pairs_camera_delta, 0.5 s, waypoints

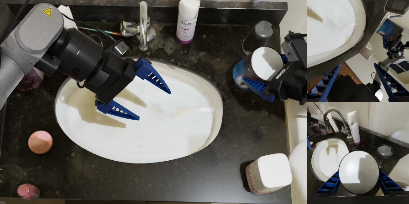R 238 -74 964, -63 -26 73, 68 -64 36, 79. L -8 4 914, 76 49 42, 65 -55 -53, 100. Camera 984, 0 -31 -95

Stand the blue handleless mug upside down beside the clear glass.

R: position x=+10 y=+1 z=+13 rotation rx=-4.0 ry=+14.1 rz=+2.2 grip=-19 | L: position x=-42 y=-2 z=+0 rotation rx=+15.3 ry=-2.8 rz=+16.2 grip=+1
